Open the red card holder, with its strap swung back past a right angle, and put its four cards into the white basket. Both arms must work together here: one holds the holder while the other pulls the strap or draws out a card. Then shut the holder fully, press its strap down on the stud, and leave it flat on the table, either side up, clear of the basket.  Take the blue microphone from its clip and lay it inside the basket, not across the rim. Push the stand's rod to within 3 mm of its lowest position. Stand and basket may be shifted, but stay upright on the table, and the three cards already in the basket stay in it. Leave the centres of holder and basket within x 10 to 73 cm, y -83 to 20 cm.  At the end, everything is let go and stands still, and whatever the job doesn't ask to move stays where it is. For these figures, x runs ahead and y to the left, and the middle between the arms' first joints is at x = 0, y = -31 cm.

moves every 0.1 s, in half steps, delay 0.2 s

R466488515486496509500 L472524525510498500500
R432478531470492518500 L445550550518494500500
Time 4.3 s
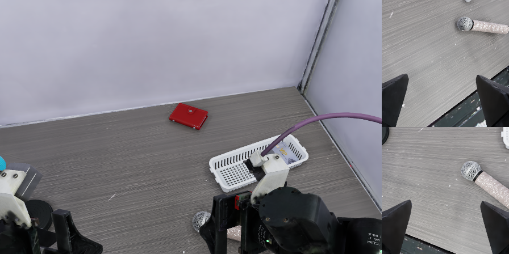C547 R512634316448552568585531542090 L453621302542552574590468471091

R401460545459488530500 L420568569526492501492
R376442548455484540500 L421558577536498501492
R365424539455480550500 L426534579549506502491
R366408535456480554500 L424526578554508503500
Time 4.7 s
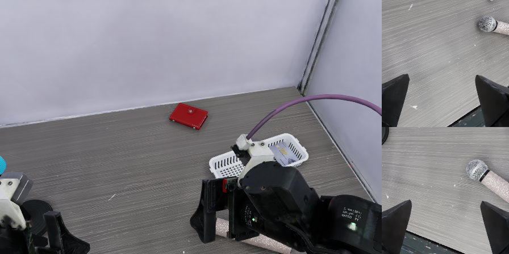C547 R505636322447561559585538536090 L442635307534554577593469480086

R365400539458480557500 L416524568556508508494
R367408542456480554500 L412526561555510511500
R371416541453482551500 L406522550556510516493
R373416539453482551500 L401516543559510520495
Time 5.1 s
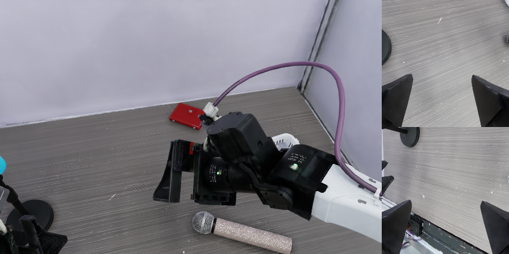C547 R488631329434564540575560528090 L427648315529543586594471483078

R375410539453482551495 L396510538562510527491
R377408540453482549495 L392504537563512532494
R379406540453482549495 L392498547563514540492
R383408541453482549500 L392496555562516546495
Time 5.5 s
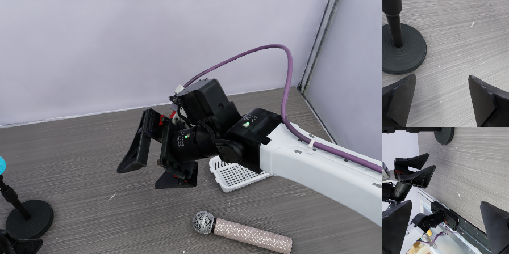C547 R469626337421558520561578513087 L409662319524532591595473484069

R419424524468486538500 L429474546554516544500
R457436509482490529500 L455444538547514540500
R486444497494494519500 L477422530539512537500
R494440499501496516500 L485434521531510529500
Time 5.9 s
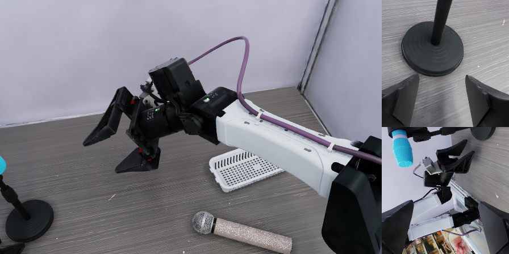C547 R453621343412548504548588496084 L396672323524521595596481480063

R495444503505498515500 L488450516520508521500
R497446505507498514500 L489460512515506515500
R497452505507498514500 L490470508512504511500
R499464504506498509500 L493482505507502506500
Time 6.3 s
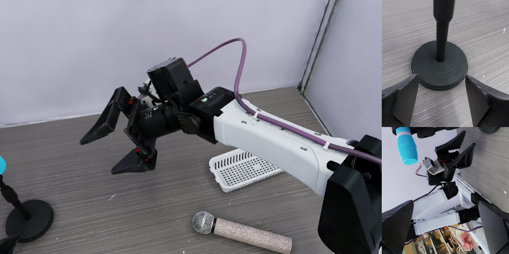C547 R452619342411545501545589493084 L395666326526513596597494475063

R502480500505500505500 L496496501
R502488498
R502494498 L498506500
R502494498 L500508498
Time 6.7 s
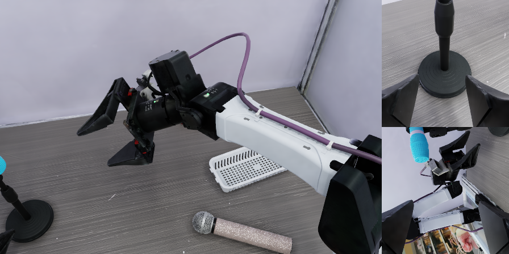C547 R452615343409541501541591495084 L394662327527509596596500473063

R503494496 L500506498
R503494496 L500506498
R502496498 L500506498
L500506498
R500504500 L500506498
R500508502 L500506498
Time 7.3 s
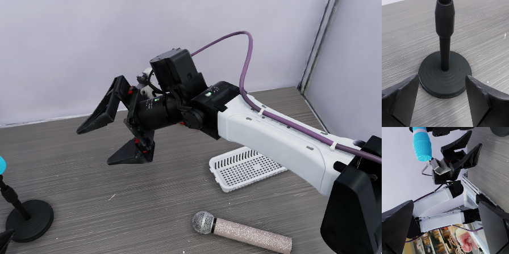C547 R452613343408540502540592496084 L394662327527509596596500473063

R500508502 L500506498
R500508502 L500506498
R500508502 L500506500
R498508500 L500506500
R500508500 L500504500
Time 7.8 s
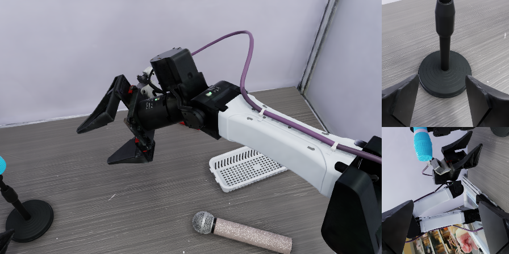C547 R452613343408540502540592496084 L394663327527509596596500473063

R498508500
R500508500
R498506498
R500506498 L507506524500500500491
R500506498 L515510546500500500491
R500506500 L521510566500500502485
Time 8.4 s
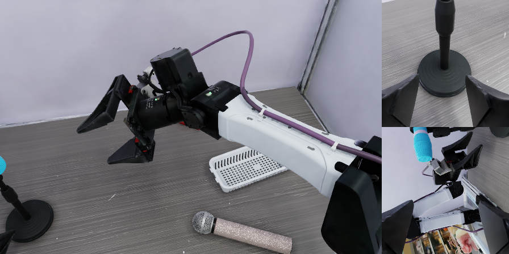C547 R452613343408540502540592496084 L394663326527509596596499473062

R500506500 L521498576505500505491
R500506500 L510488570509496508482
R500506500 L504486560509496506488
R500506500 L501484545509496506481
